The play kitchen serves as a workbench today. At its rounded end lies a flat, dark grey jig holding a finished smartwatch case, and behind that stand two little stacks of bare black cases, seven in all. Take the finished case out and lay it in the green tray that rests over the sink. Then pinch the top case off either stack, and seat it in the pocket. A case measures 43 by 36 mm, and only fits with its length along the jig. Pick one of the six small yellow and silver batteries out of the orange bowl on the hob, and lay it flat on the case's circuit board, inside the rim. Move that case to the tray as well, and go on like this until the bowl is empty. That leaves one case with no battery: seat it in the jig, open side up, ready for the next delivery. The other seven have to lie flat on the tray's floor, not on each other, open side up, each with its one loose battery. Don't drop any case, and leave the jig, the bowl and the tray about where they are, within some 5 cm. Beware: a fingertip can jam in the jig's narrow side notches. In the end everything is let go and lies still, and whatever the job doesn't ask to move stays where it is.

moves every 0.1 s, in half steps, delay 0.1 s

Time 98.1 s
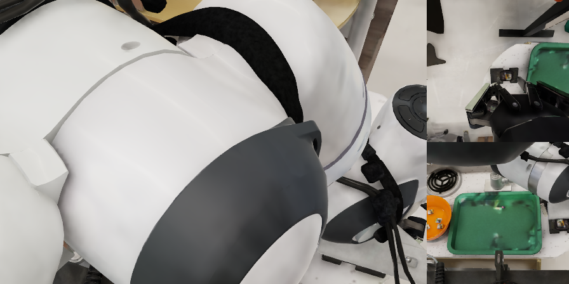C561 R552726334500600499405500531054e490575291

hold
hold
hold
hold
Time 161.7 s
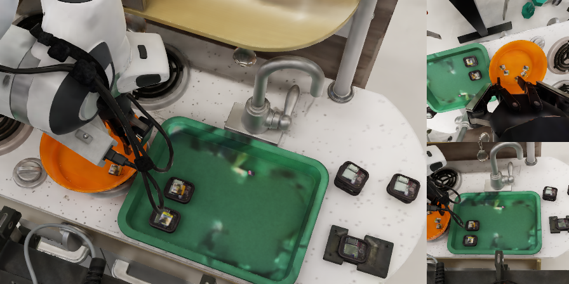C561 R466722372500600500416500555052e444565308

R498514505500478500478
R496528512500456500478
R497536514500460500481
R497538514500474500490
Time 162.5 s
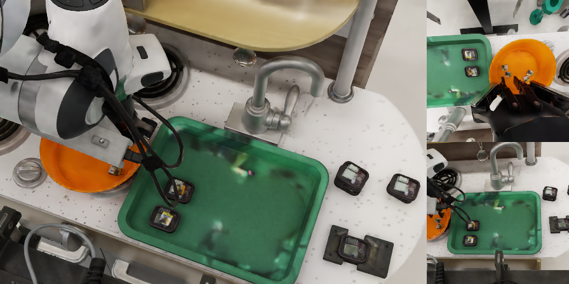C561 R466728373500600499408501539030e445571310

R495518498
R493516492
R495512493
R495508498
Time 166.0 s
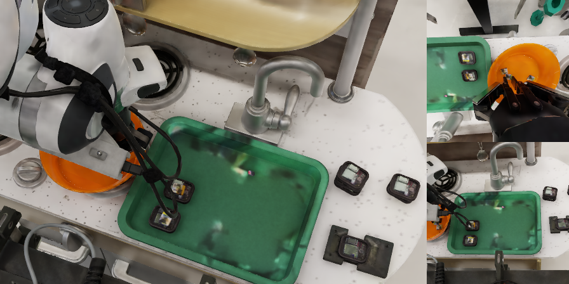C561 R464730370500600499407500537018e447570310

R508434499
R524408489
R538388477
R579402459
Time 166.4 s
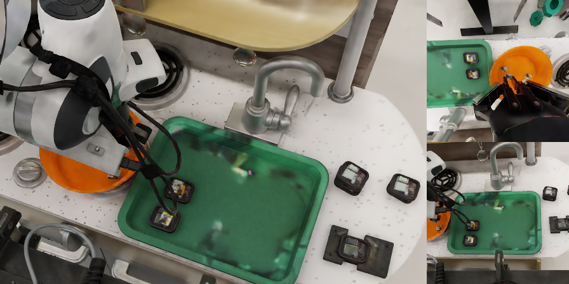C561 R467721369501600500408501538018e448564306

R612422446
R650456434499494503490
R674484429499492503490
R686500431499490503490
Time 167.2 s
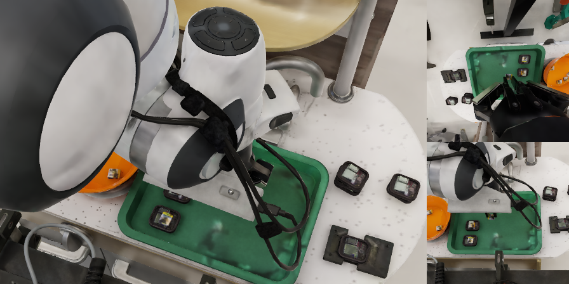C561 R514717346502600498407502537018e471560295

R681524465503488503490
R681526465501490504490
R682530467503490503490
R655546479503492503490
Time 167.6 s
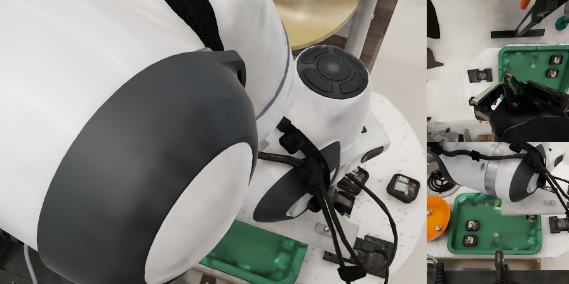C561 R540720336502600498406502535018e484566291

R629560489504492505490
R584566506504492505490
R552564519503492503490
R532548526503494503490
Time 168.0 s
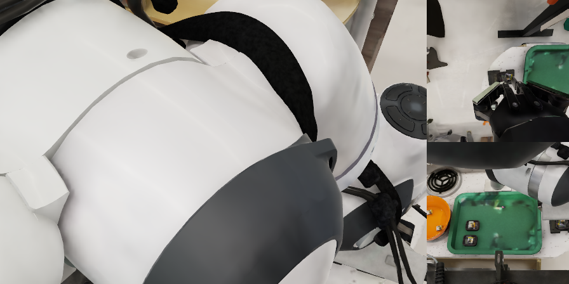C561 R551728332500600498406501534018e492573289

R522530528504494500490
R521516526504494500490
R524508523504496500490
R523504521504496500490
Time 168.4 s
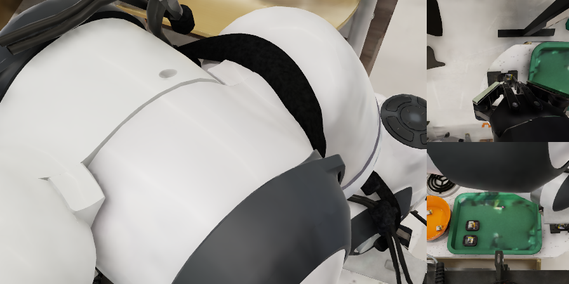C561 R551731333500600498406501534018e493577290

R522504519504496500490
R522504517504496500490
R519504516
R519502516504496500490
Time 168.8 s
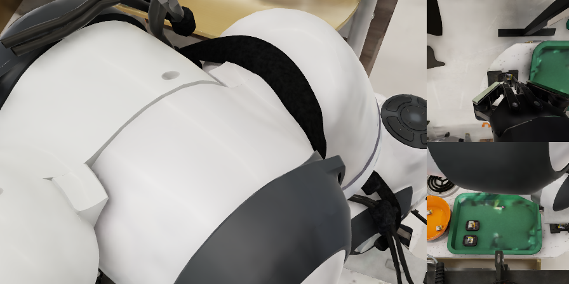C561 R551732333500600498406501534018e493578290

R521502516504496500490
R522500517504496500490
R522500517504496500490
R518502514
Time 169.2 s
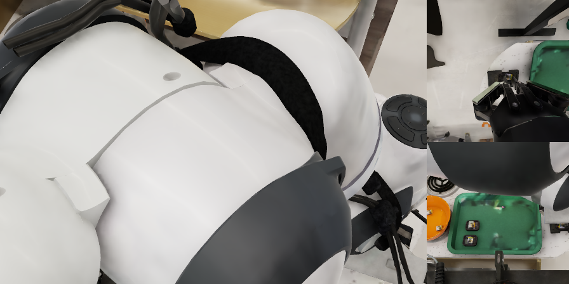C561 R552731335501600499406501533018e494579289

R512502508
R503502503
hold
R496500501
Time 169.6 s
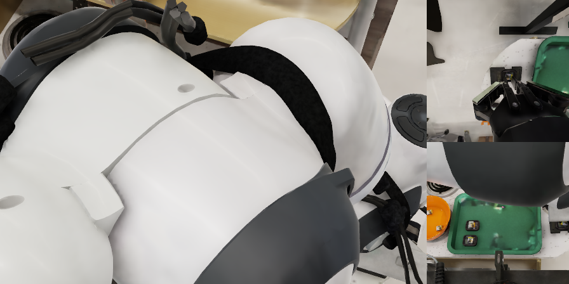C561 R554732335500600500405500532018e495580289

R496498501
hold
hold
hold
R497500499500500500536
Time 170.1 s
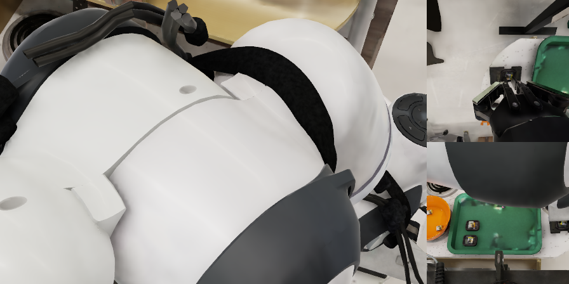C561 R554732336500600500405500532018e495580289

R497502499500500500536
R495504493500500500535
R493508488500500500527
R494512490500500500518
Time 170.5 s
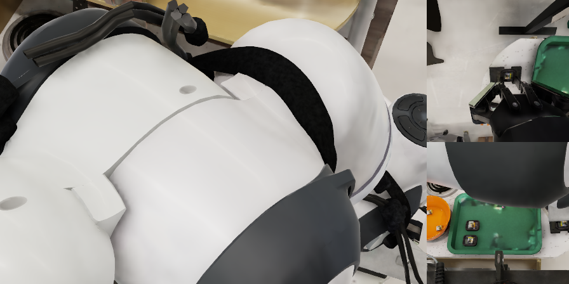C561 R553732335500600500405500532045e495580289

R494514490500500500509
R496512491
R497512493
R500510496
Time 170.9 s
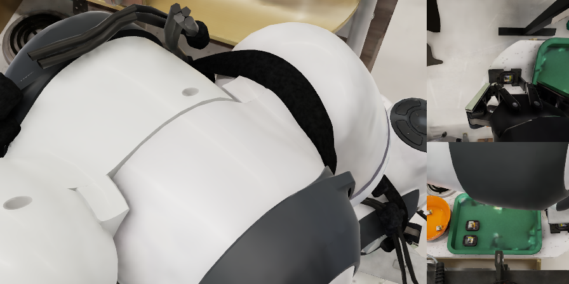C561 R552734334499600499405499532054e495581289

R501508497
R501506497
R504504499
R504504499
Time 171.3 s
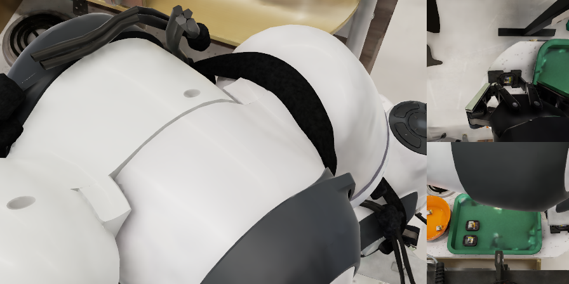C561 R552735334499600499405499532054e495581289

R504504500
hold
hold
hold
hold
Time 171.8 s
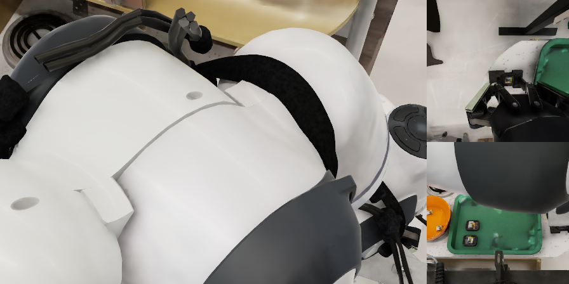C561 R553735334500600500405500532054e495582289

hold
R497500499500500500495
R496498500500500500495
R496498500500500500492
R491500499
R491498499500500500486
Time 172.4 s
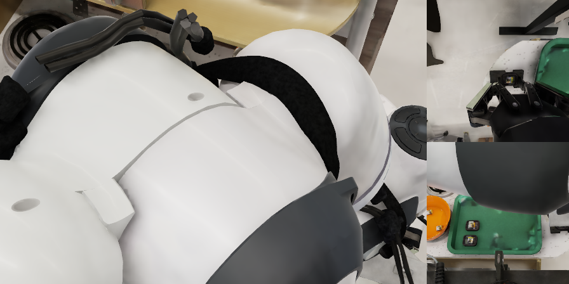C561 R553735334500600500405500532045e495581289

R491500499500500500489
R487492494500500500491
R480486488498500501493
R480474488498500501493
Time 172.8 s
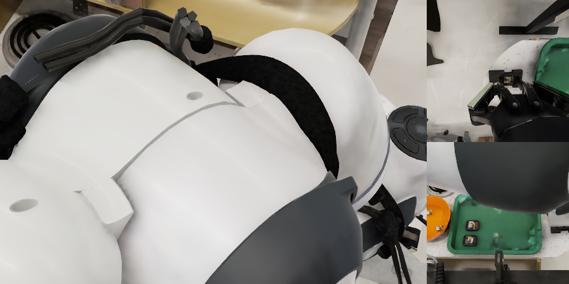C561 R553735334501600501405501532042e495581289

R482464487499500503493
R482450492
R483438496
R458426508
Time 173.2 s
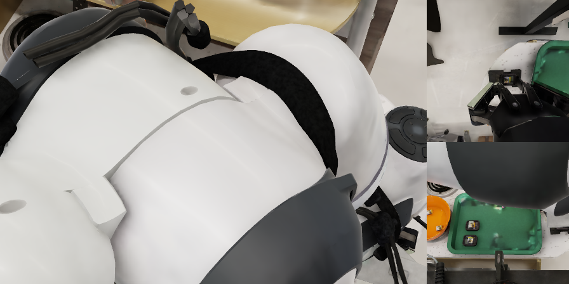C561 R552732333501600501405500532042e494578289

R432420518
R387432535496502501490
R353448548496506501490
R331464556496510500490
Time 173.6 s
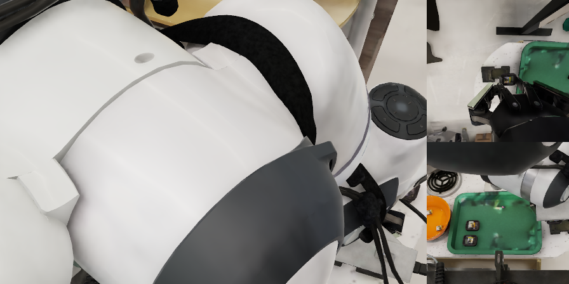C561 R537725340500600501405499531042e486570292

R325474557496510500490
R339486549497510499490
R358492542497510499490
R399514526497510499490
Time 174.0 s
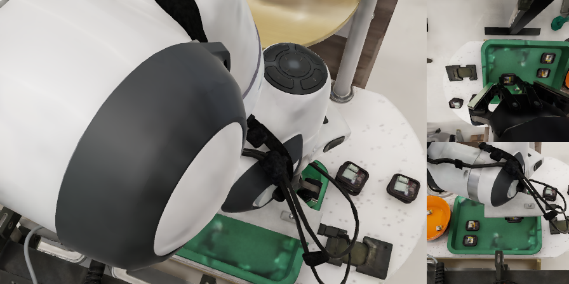C561 R514725349499600501405499532042e477567297

R431534516497510499490
R470540505497508497490
R494544500499508496490
R505534502499506498490
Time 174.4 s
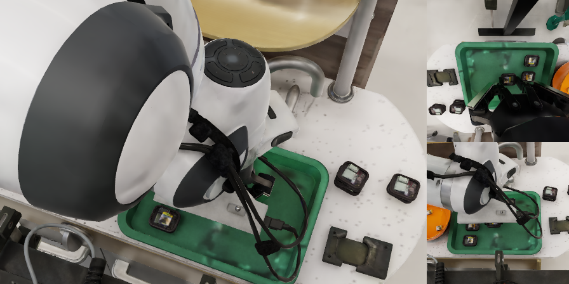C561 R504731350499600500406499533042e472569301

R511524506499506498490
R511516513499506498490
R512510515499506498490
R511508513499506498490
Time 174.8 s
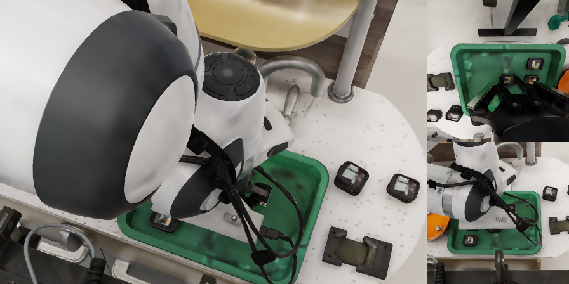C561 R504733350499600500406500533042e472572302

R511508511499506498490
R510506509499506498490
R510504509499506498490
R510502509499506498490
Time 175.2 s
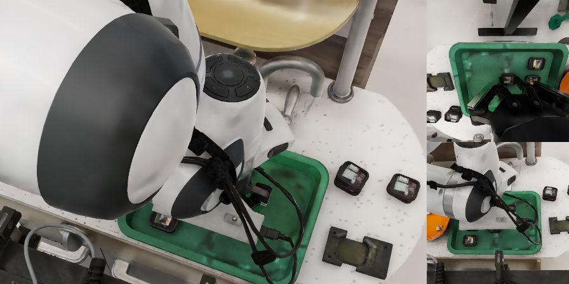C561 R504734350500600500406500533042e473573303

R511502511499506498490
R511502511499506498490
R508502510
R506502504
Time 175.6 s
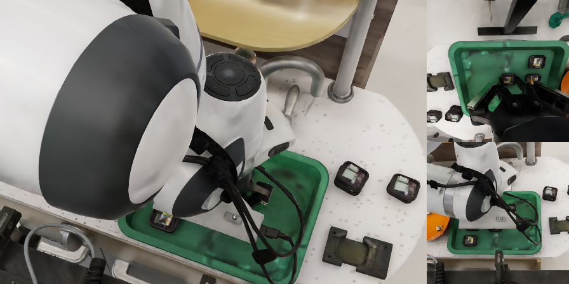C561 R505734351500600500407500536042e473573303

R504502500
hold
hold
hold
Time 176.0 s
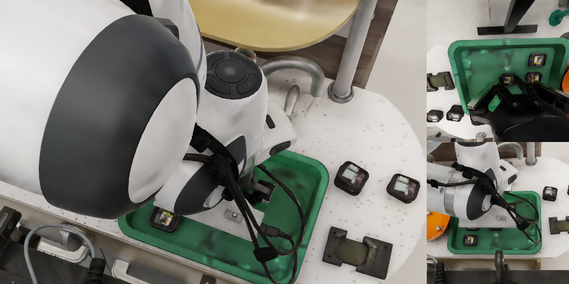C561 R506734352500600500407500536042e472573303

hold
hold
hold
hold
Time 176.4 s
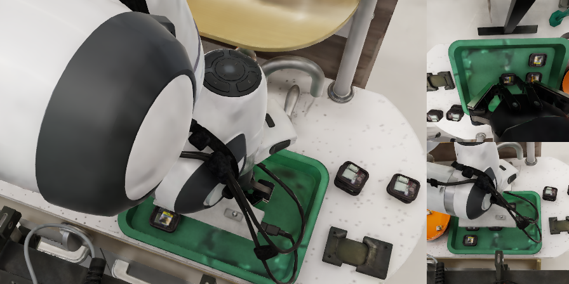C561 R506734352500600500407500536042e472573303

R499500498500500500515
R497500499500500500515
R496494495500500500515
R492488490500500500514
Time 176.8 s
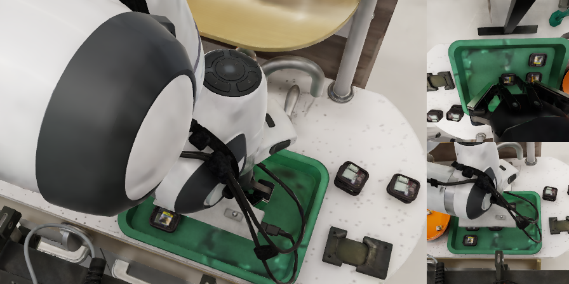C561 R506735351500600499407501536052e472573303

R491474493500500500505
R491462493
R496450495
R500438496
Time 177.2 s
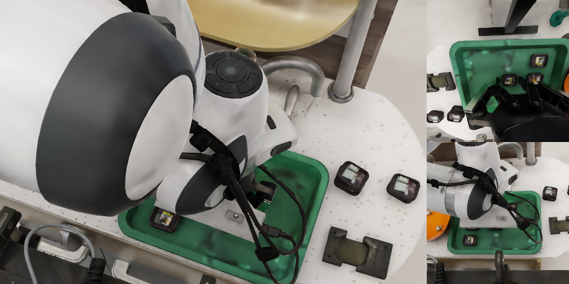C561 R507733352501600500407501536058e472572303

R535432497501502502500
R570430497501504502500
R612440502501512502500
R644452507501518504500
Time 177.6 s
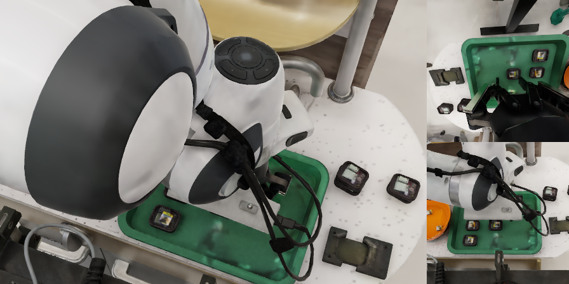C561 R515727352502600499408502540058e474571301

R661464513501522504500
R668476519501524504500
R668488525501526504500
R667498532503526503500
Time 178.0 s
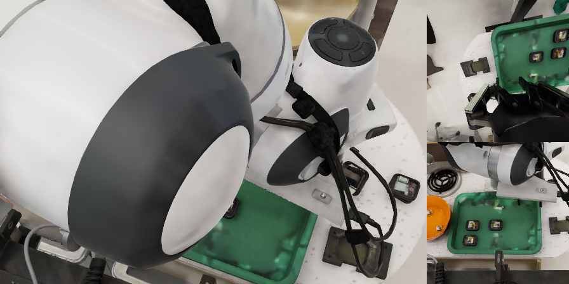C561 R541722352501600498414502551058e482574297

R662504536503526503500
R656506539505524502500
R636518536505516502500
R616526535505510502500
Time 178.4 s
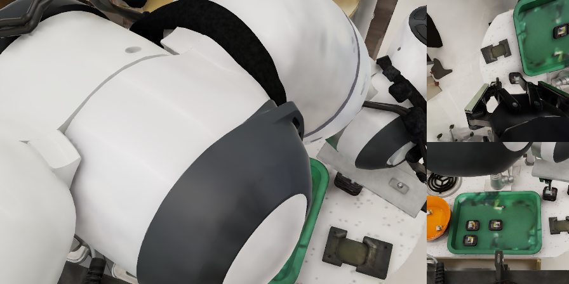C561 R564721354501600497421502561058e490585295

R579536532505506502500
R549540528505504502500
R525530525505502502500
R512518521
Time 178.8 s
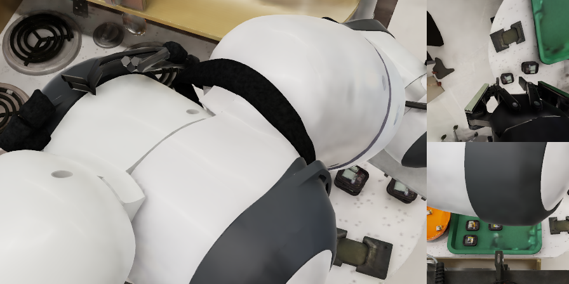C561 R573727356501600497421502562058e494597294

R509504518
R508496514505502502500
R506492510505502502500
R505494507505502502500
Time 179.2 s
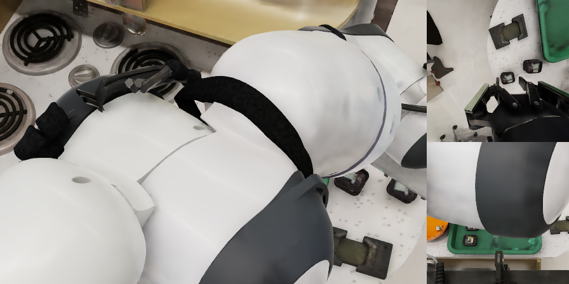C561 R574728357501600498421502562057e495601294

R502494506503502503500
R502494506503502503500
R502494506503502503500
R504492505503502503500
